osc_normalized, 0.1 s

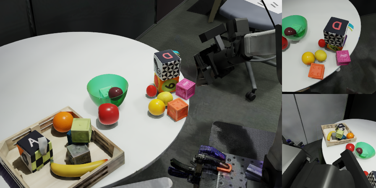R 237 -368 173, 66 -37 -65, -49 -87 0, 74. Camera 165 562 822, 24 -75 -62, -95 -30 0

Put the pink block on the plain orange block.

[-0.009, -0.028, -0.012, 0.002, 0.002, -0.012, -1.00]
